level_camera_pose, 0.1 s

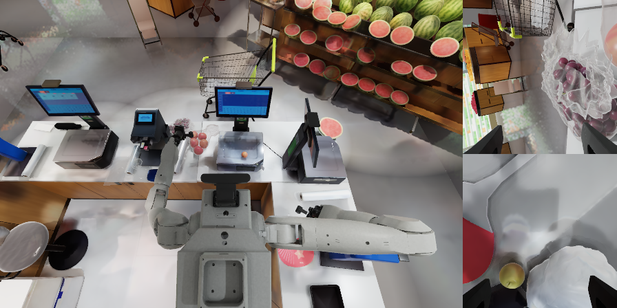R 486 1306 236, 5 100 2, 52 -4 85, 74. L -387 1253 916, 9 46 88, -2 89 -46, 59. Camera 1471, -1 88 48, 100 1 0
R622827309505600502552496585074 L403813479509546588498589454059

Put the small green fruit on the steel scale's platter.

R628828301510599498549497587074 L403813479509546588498589454060
